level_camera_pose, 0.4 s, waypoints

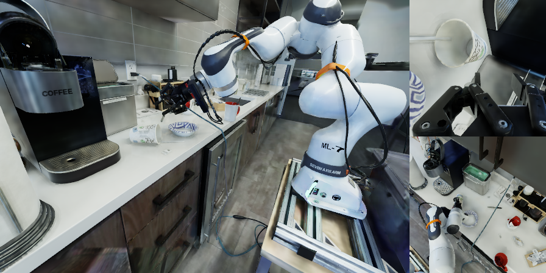R -172 187 677, -81 56 -16, -50 -81 -31, 50. Camera 334, 3 41 91, 100 -7 0
R457547419419556484450419469050

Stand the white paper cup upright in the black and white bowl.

R461554415408533478466406499050
